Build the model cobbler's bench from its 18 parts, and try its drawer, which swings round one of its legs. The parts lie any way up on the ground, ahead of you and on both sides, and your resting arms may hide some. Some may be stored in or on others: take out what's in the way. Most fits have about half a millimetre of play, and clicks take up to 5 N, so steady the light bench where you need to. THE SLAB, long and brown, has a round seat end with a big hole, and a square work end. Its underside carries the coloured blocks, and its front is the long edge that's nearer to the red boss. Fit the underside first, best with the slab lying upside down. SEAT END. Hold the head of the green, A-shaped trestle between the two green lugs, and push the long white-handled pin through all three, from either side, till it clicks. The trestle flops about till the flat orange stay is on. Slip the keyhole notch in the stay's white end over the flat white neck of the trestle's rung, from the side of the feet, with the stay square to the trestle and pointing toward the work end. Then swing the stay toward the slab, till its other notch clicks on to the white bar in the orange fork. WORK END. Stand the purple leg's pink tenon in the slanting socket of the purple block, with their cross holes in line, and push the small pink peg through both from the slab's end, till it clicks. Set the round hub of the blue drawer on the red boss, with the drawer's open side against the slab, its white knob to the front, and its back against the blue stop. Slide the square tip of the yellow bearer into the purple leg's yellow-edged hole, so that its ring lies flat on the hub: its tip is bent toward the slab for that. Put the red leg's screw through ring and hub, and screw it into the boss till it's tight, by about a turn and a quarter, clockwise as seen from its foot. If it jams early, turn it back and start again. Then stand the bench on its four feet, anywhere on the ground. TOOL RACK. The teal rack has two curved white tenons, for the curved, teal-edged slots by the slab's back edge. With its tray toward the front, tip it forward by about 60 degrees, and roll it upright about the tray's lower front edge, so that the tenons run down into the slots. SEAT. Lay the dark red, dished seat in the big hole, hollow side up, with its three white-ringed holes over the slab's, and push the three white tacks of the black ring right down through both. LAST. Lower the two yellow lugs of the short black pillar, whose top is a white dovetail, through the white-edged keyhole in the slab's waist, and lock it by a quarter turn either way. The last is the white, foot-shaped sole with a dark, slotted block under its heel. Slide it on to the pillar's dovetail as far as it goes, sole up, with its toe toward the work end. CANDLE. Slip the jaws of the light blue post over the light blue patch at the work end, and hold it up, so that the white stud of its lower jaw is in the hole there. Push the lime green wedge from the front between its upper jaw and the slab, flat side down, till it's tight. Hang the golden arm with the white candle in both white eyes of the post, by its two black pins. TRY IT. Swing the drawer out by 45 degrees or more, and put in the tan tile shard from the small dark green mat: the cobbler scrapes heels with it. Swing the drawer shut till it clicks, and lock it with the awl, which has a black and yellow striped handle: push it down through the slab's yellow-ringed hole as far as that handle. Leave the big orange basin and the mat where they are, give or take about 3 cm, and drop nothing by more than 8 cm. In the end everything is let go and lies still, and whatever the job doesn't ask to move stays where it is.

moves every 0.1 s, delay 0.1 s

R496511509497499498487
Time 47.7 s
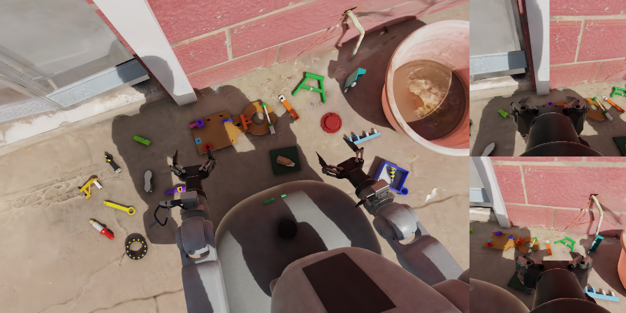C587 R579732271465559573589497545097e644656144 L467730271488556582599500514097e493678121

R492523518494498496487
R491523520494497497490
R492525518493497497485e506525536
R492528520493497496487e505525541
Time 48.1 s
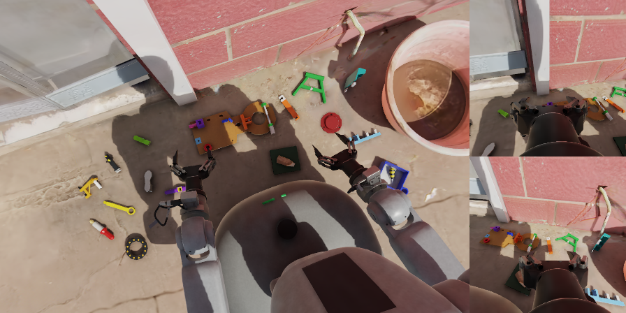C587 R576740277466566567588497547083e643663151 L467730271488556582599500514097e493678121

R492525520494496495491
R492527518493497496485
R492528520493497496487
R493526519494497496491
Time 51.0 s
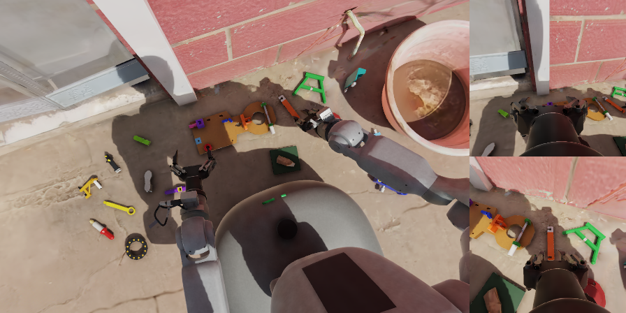C587 R564781307473587542581497558036e646674223 L467730271488556582599500514097e493678121

R493519505
R495512504e493499512
R496509502e496497513
R499505501501499499464
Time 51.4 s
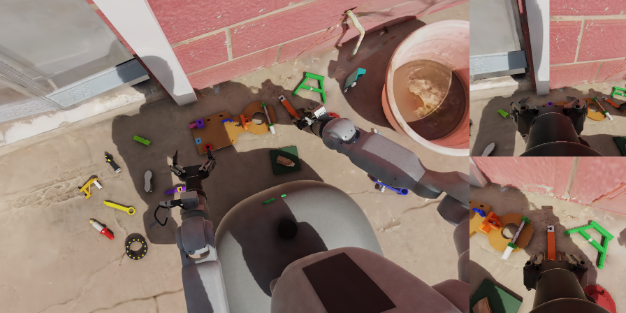C587 R562785309473587541581498558036e642675227 L467730271488556582599500514097e493678121

R502504499500500499464
R500501499500500500475
R500500500500500500481
R500500500500500500481
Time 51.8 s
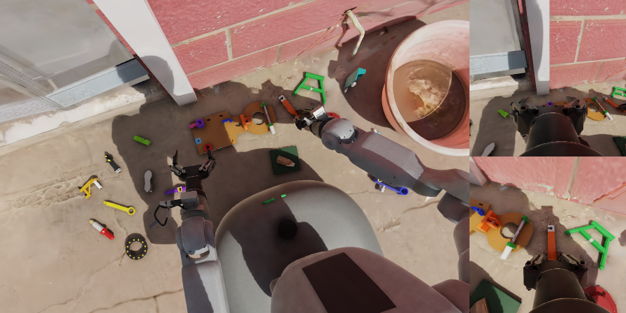C587 R562786309473587542581497558020e643675228 L467730271488556582599500514097e493678121

R500501500500500500481
R500496500
R500491500
R500479500
R499471500e516486508
R498466502e518483511
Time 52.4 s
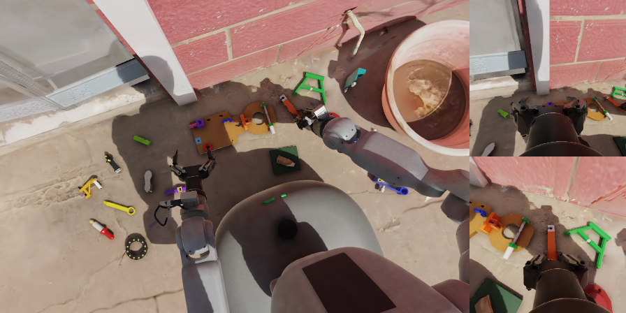C587 R562782308474587541581497558020e644673228 L467730271488556582599500514097e493678121

R499465502
R499479500
R498491501
hold
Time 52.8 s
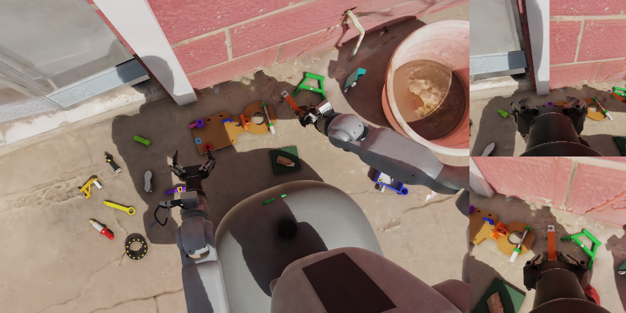C587 R562772309473587542581497558020e649669231 L467730271488556582599500514097e493678121

R499499498
R499499499
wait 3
R495496498504493501490 L503499500500499499500
R490491496508486501490 L506498500500499498500
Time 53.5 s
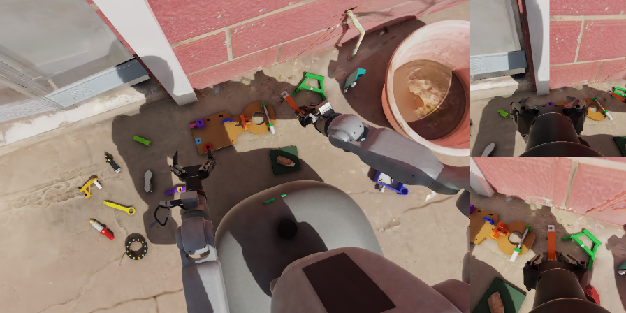C587 R561771309472586542580497560020e650668231 L467730271488556582599500515097e492678120

R491491494509483501490 L509497500500499497495e488498497
R490490494509483502490e514481513 L510498500500499496495e483497497
R491491494509483501490e512481513 L510498500500499497493
R492491493509483500490 L510498500500499497500
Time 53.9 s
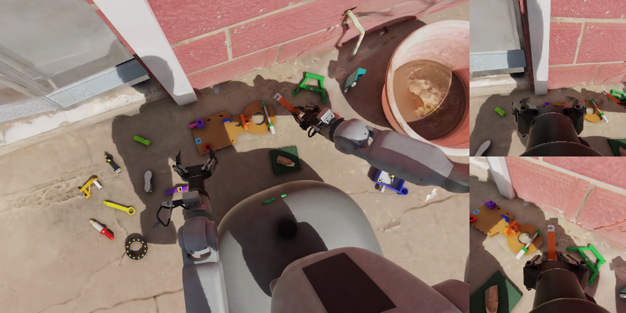C587 R557767308460579545565490576020e655663234 L470729271489557582598496517092e489677120

R491492492509483501490 L510497500500499497495e489498499
R490491494509483502490 L509497500499499497500e483497499
R491491494509483501490 L510497501500499497495
R492492495510484501490 L510496502500499497500
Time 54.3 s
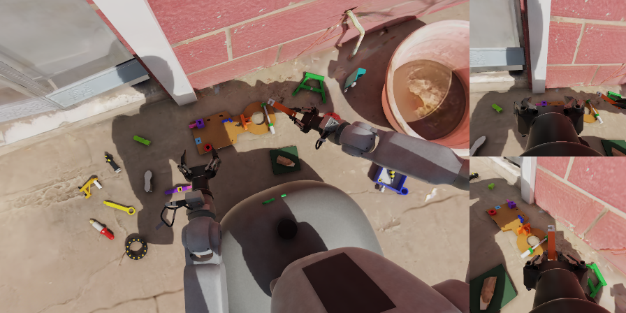C587 R552762305446572544544480587020e658658236 L473728271489558581598492519087e487676119

R492493495509484501490 L510497501500499497495e490498500
R493493495509484501490 L509496501500499497500e484497500
R493492497510484501490 L509496501500499497495
R493493495509483501490 L510496502501499497500
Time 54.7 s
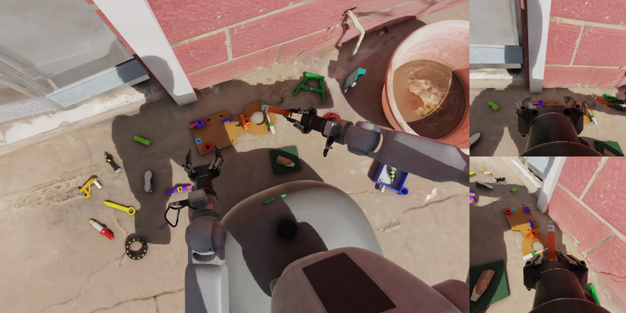C587 R547758303435565539523467592020e659654239 L476727271490559580597487521082e484676120

R492493495509483501490 L510496501500499497495e491499501
R493492497509484501490 L509497500500499496500e486498501
R492493496509484501490 L509495502501499497500
R492492497510484501490e497500503 L509496501500499497500
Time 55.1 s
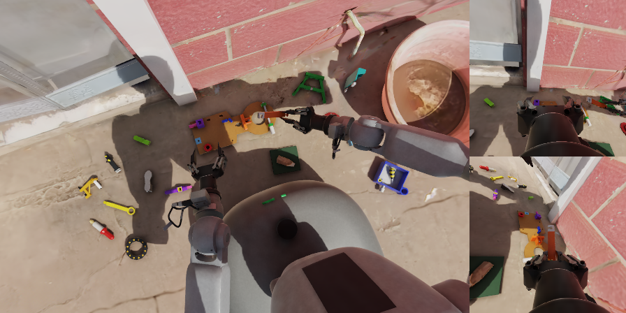C587 R542754301425558530501455589020e659652241 L479726271491559580596483523077e482676120

R492492496509484501490e497501503 L510496501500499497495e492499502
R490491497509484502490 L509496501500499497495e487499502
R489491498510484502490 L510496501500499497494
R489492497509484501490 L510496502500499497500
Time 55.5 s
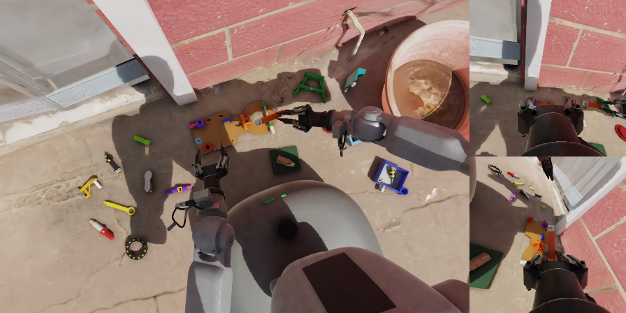C587 R539750299417553519482443580020e658652243 L483725271492560580595479525072e480676120

R489492495509484501490 L510497501500499497495e493500502
R488491496509484502490 L509497501500499497500e488499503
R489492495509483502490 L509496501501499497495
R489492496509483501490 L509495502501499497500
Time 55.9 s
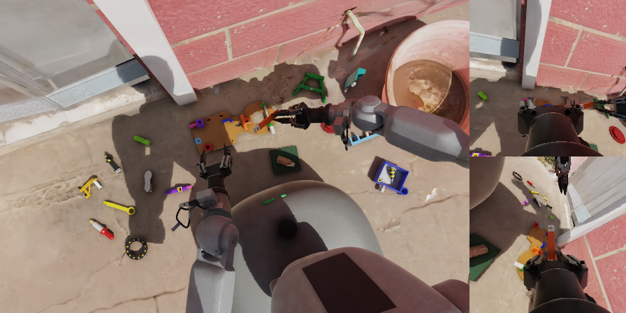C587 R534746296413550505465432565020e655652247 L486724271493560580593475527067e479676121

R489491497509484501490 L509497500500498497495e495500503
R488491496510484502490 L510497500500498497500e491500503
R488491495510484502490 L510496501500499497495
R488491495509484502490 L509496501500499497500
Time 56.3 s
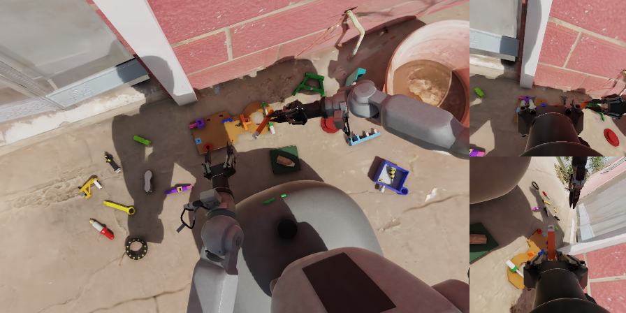C587 R530742294413548491453424544020e650651252 L489723271494560579591471529062e478676122

R488490496509483502490 L509496501500499497495
R488491496509483502490 L510497501500499496500e493500504
R487491496509484502490e474465542 L510497501500499496495e490500504
R492497491509483500490 L508496501500499498500
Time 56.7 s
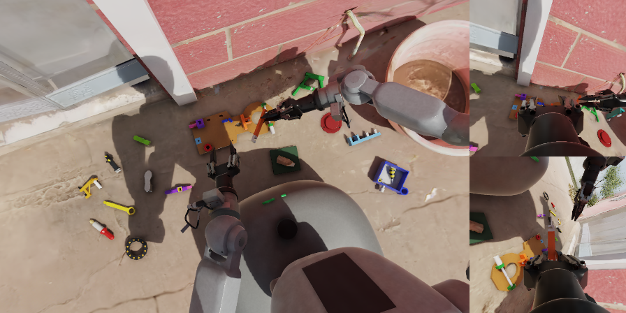C587 R524735294414546478449417522020e643647260 L493722271495561579589467531056e478676122

R495501488509482498490 L509496501500499497495
R493498490509482499490e466470530 L510496502500499496500
R490494493509482500490e465473526 L509497501500499497495e494500503
R492497491509482500490 L509496501501499497500e491500504
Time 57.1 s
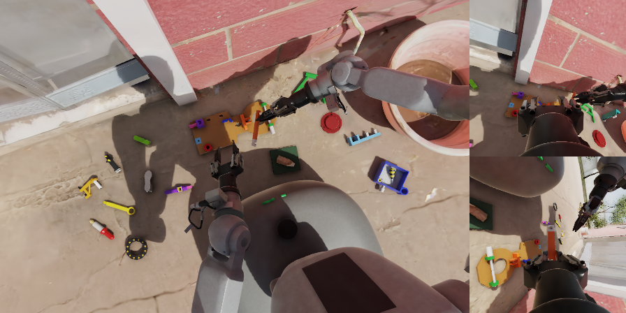C587 R520732290422550462448415494020e631634275 L496721271496562579587463533050e479677123

R491495492509482500490 L509496501501499497495
R489492494510483501490 L510497501500499497500
R489492495510483501490 L510497501500499497495
R489492495509483501490e468481512 L510496501500499497500e497501503
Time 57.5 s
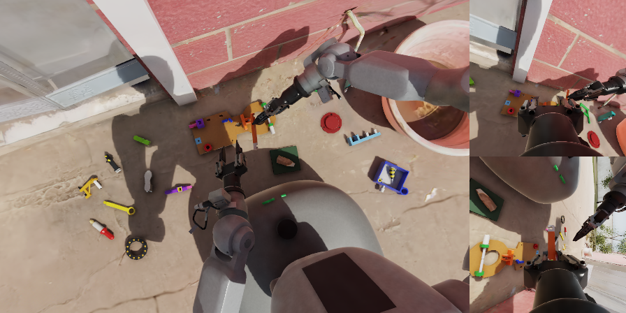C587 R517729288431555452453416473020e621627280 L499720271497561579585460534046e478677124

R488491496509483502490e464476512 L509496500500498496495e496501504
R490493495510482501490 L509496501500499497500
R492495494510483500490 L509497501500499497495
R488491496510483501490 L510496501500499496500
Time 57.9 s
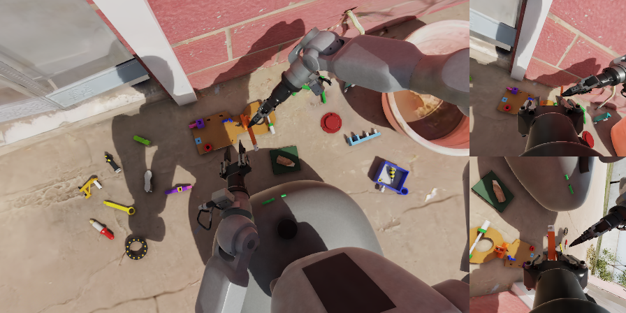C587 R513726285442560444464420452020e609620284 L502719271498562579582456536041e478678125

R487489496510483502490e465476505 L509496500500499496500
R488490495510483502490e463474503 L509496500500499497500e498501503
R496497497506489499490 L506499500e494500503
R496498497505491499490 L506498501500499499495
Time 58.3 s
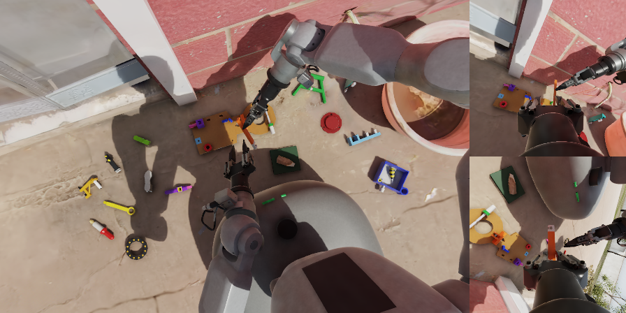C587 R508721284453566441479427435020e598612286 L505718271500562578580453538038e479678126

R496497498506490500490 L505498500500499498495
R491493498506490501490 L507497501
R495497499504494501490 L503498501
R496497499504494501490 L504499500500499499500
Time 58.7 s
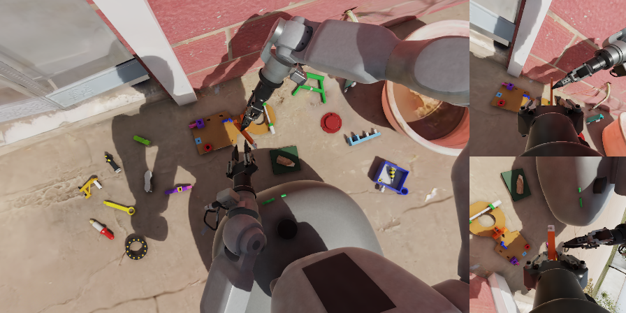C587 R507720283460570440488432428020e592609286 L507718272500562578579452539034e480679126

R497497498504493500490e486490499 L504498500500499498500e496500502
R494494497504491500490e483489498 L505498500e495500503
R495496497505491500490 L504497501500500499500
R496497500504495501490 L504498501
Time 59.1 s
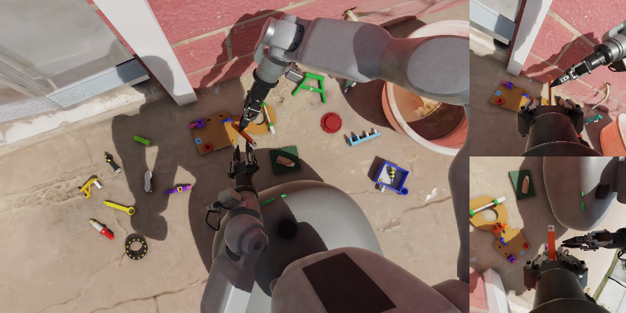C587 R505718282466573441496436424020e588606285 L508717271500562578577450540034e479679127

R498498500 L503498501
hold
hold
hold
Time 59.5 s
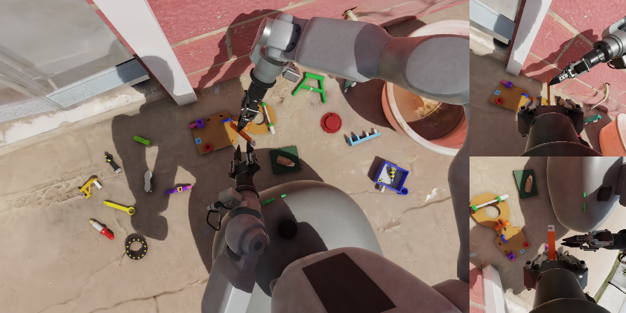C587 R505718282467574441498437422020e587605285 L509717272500562578577450540034e479679127

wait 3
L500505507501500499500
L500508512
L499511513
L499508509
L500507507
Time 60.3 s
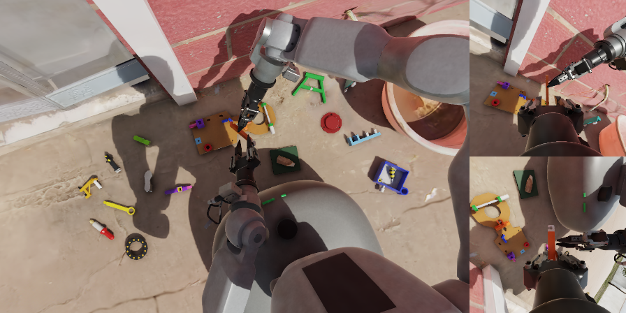C587 R505718282467574441498437422020e587605285 L509719276501562579576449539034e480681131

L500507506e493501507
L500506506e492501507
L498507505
L499505503
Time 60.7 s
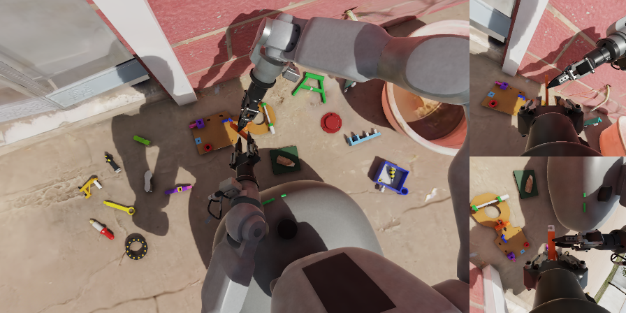C587 R505718282467574441498438422020e587605285 L509721279501562579576448539034e479682133

L499505503
L500505505
L500504503
L500502501500500499467e494499502
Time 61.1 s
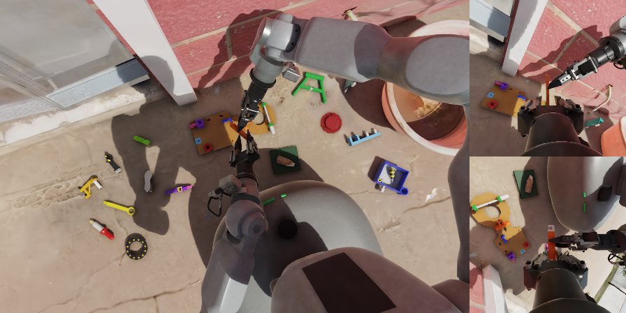C587 R505718282467574441498438422020e587605285 L509722280501562579576449539034e479682135

L500501500500500499467e494499501
L498501500500500501478
L500499500501500500493
L500499500501500500493
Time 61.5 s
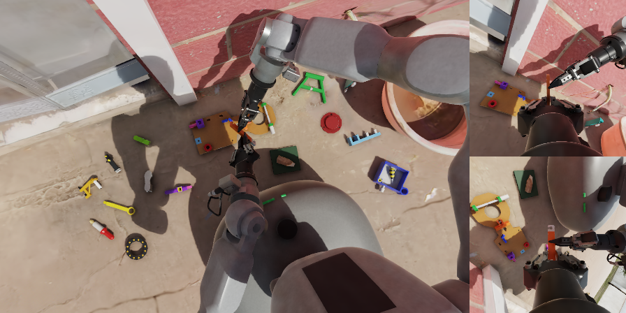C587 R505718282467574441499438422020e587605285 L509723280501562579576448539008e477682135

L500499500500500500493
hold
hold
hold
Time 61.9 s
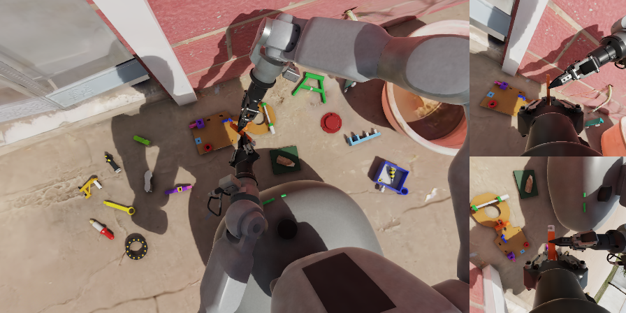C587 R505718282467574441499437422020e587605285 L509723280501562579576448539008e477682135

hold
R500501500500500500514
R500501500500500500513
R500501500500500500511
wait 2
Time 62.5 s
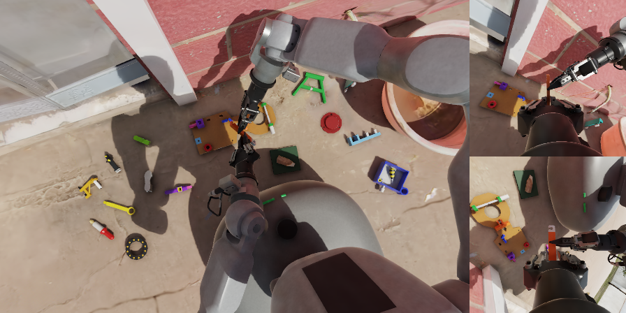C587 R505718282467574441498438422032e587605285 L509722280501562579576448539008e477682135

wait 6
R505488508
R510477517
R511475523
R508487516 L497510496496494497493
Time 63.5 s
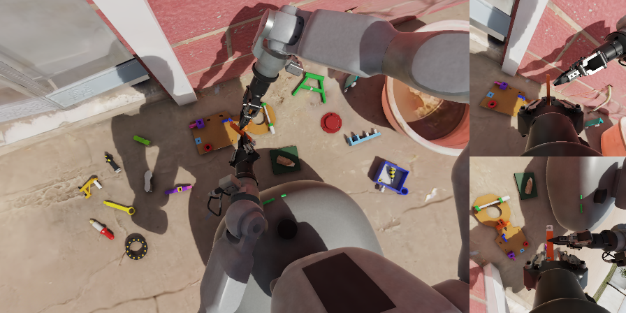C587 R506712285467574441499437422032e588602285 L509723280501562579576448539008e478683135

R506496506 L495519491492488494493
R506498503 L493522489491485493493
R506497503501500499500 L492522489491485493493e512505507
R506497502 L493523489490486493493e505504511
